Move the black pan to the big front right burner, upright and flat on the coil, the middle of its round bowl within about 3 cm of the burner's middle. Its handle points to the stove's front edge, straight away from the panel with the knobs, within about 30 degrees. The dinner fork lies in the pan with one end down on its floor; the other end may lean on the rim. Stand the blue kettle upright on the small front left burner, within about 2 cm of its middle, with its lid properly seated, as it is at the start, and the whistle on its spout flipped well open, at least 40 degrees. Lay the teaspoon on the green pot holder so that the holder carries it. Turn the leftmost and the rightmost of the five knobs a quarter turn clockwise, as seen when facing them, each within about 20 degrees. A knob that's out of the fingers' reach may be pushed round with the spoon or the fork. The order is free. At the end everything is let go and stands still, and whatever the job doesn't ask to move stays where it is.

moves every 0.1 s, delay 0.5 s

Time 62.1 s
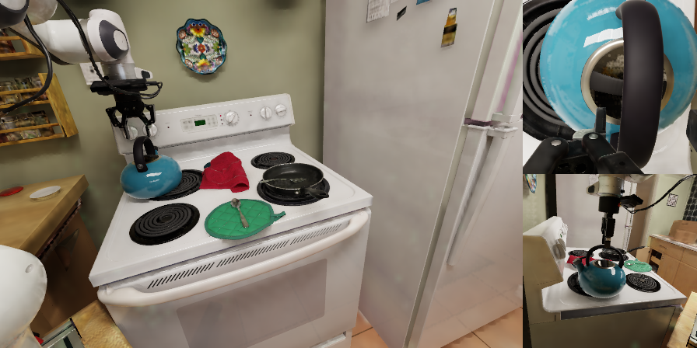C525 R390545443497600498402497478061e406465326

R505502497503502497500
R504502496502502498500
R502500495
R501499496
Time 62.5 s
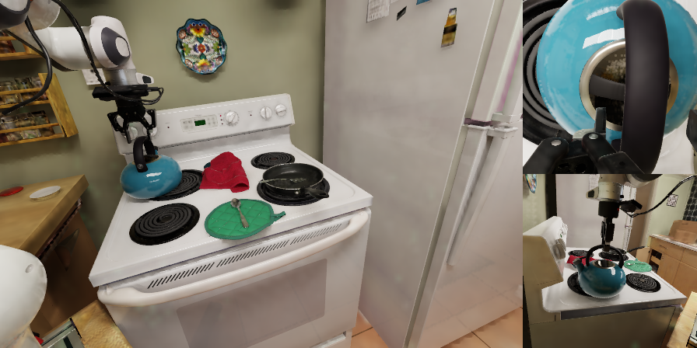C525 R390547443497600498402497478061e406465326

R501499498
hold
hold
hold
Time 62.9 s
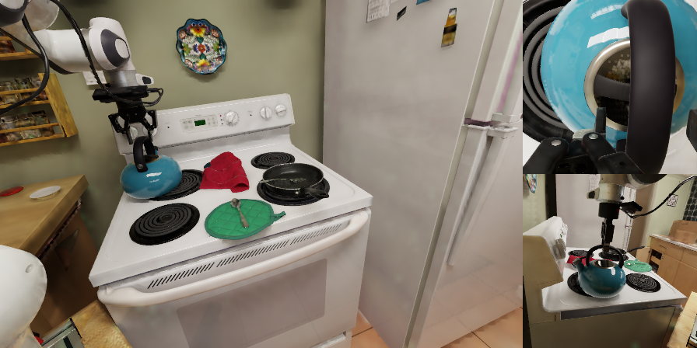C525 R391548443499600500402499480061e406464325

hold
hold
hold
hold
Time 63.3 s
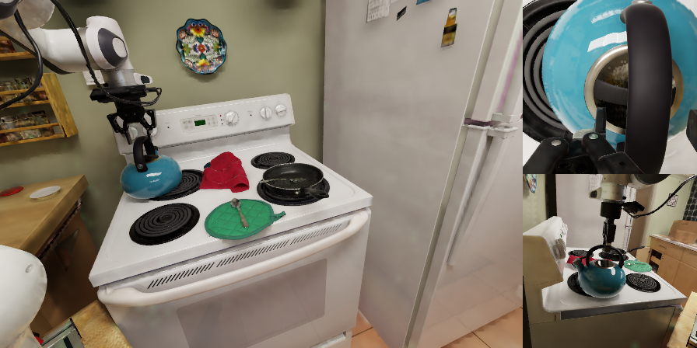C525 R391547442500600501402500480061e406464323

hold
hold
hold
R500500502500499500460
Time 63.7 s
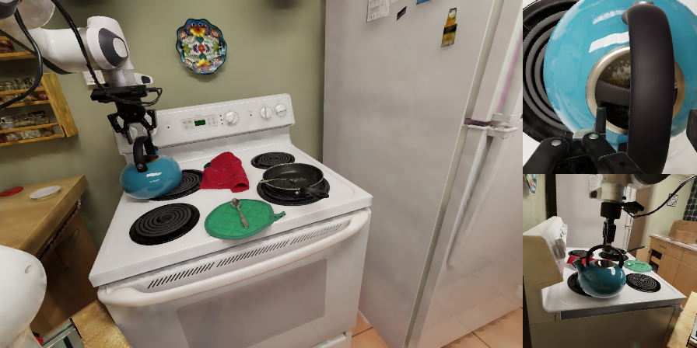C525 R392547442500600501402500480061e406464323

R500500502500499500460
R500500502500499500460
R500500502500499500460
R500490502500499500461
R500479501500499500469
R502468497500496500469
R504456492500493500469
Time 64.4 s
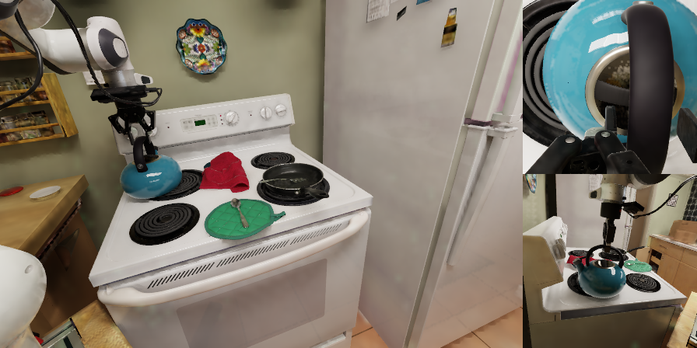C525 R391548442500600500402500480039e406464323

R511457480500485500490
R518462467501477500490
R524469451501469500490
R527476439501464501490
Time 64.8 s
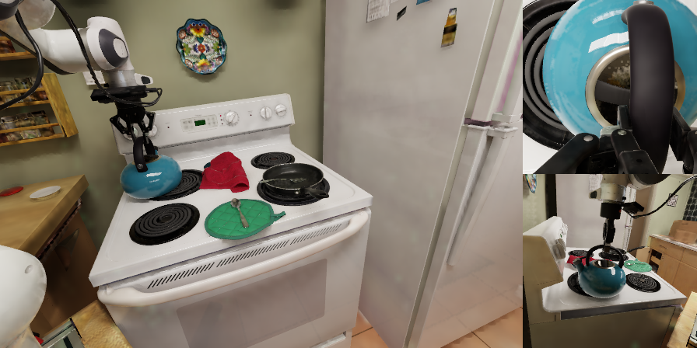C525 R392547442500600500402500480031e406464323

R528480430501461501490
R528482427502460501490
R528483428503459502490
R527484429504458502490
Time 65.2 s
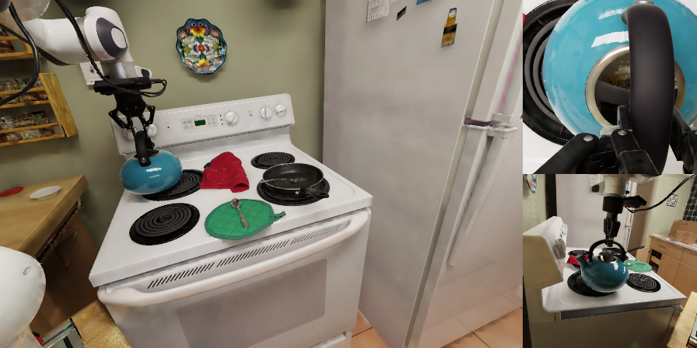C525 R396541438501600499408500460031e406462318

R527485431504458503490
R526485433505459503490
R523486437505462503490
R520487442505464504490
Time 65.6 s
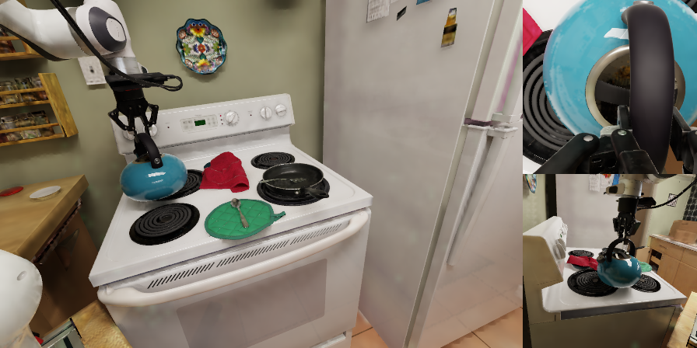C525 R405541421502600496432498427031e405458304

R512495455506473503490
R506504467506480503490
R500509481506488502490
R497510490505493501490
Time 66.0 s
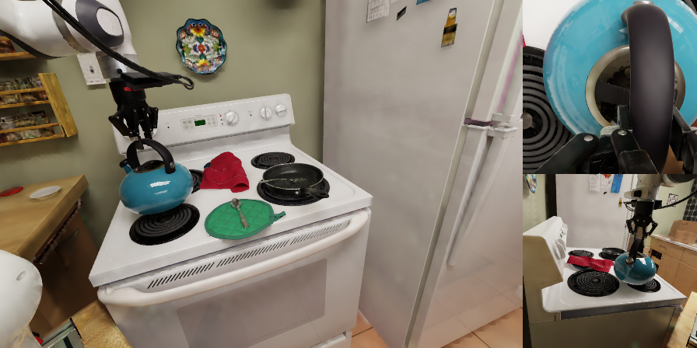C525 R415540403502600495468496405031e404456288

R497507496505497501490
R498503499505498501490
R498500499504498501490
R497499498503499502490
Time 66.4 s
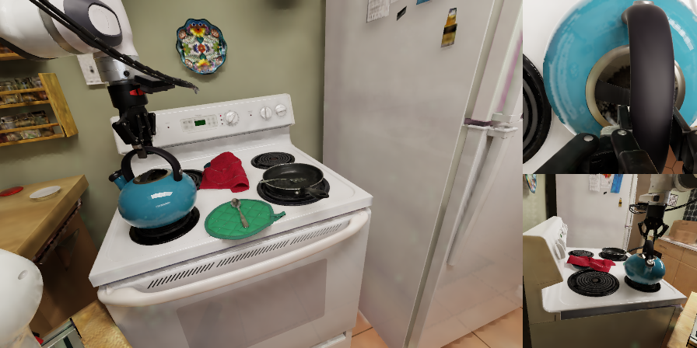C525 R420544391501600496491496400031e404457277

R497499497503499502490
R497498497503499502490
R496498497502499502490
R496498497502499502490
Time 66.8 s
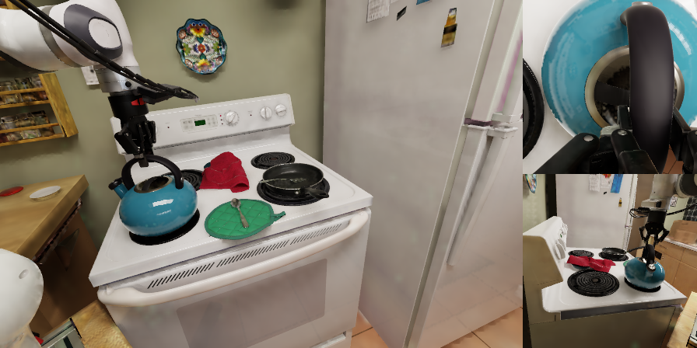C525 R420547391501600498493498400031e404457275

R496498497
R497498497
R497498498
R498498498
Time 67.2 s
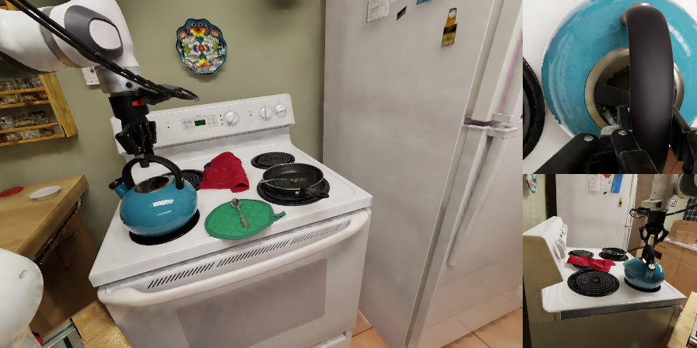C525 R420547391501600498493498400031e404457275

R499498499
R499498500
R500498501
R500498501
